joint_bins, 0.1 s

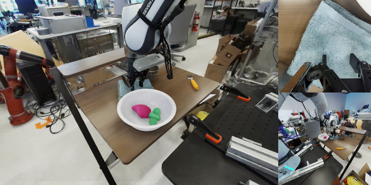R joints 7 50 4 -97 -7 147 16, 651 122 24, 0 0 -100, 2 100 0, 50. Camera 218 460 397, 63 -51 -59, -65 -76 -3

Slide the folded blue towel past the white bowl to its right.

125 125 129 122 128 131 125 146
